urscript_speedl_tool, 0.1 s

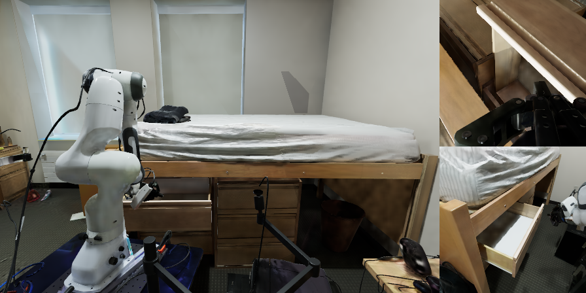R -336 537 1103, 59 56 59, -64 77 -9, 0. Camera 1357, 0 22 97, 100 0 0

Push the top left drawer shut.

speedl(in_tool([-0.003, 0.103, 0.046, 0.06, -0.55, 0.55]), a=5)
rq_move(255)
